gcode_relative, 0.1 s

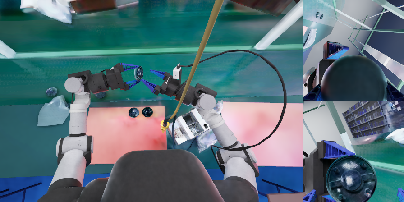R 492 -13 314, 51 85 13, 81 -42 -41, 92. L 506 32 313, 27 -96 -2, 48 12 87, 68. Camera 146 -15 855, 37 -2 -93, -4 -100 0

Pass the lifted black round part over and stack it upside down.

T1 G91 G1 X-2.9 Y-4.2 Z-0.1 A0.0 B0.0 C0.0 S92.9
T2 G91 G1 X-7.0 Y0.7 Z-11.4 A3.7 B-4.3 C-2.2 S26.8
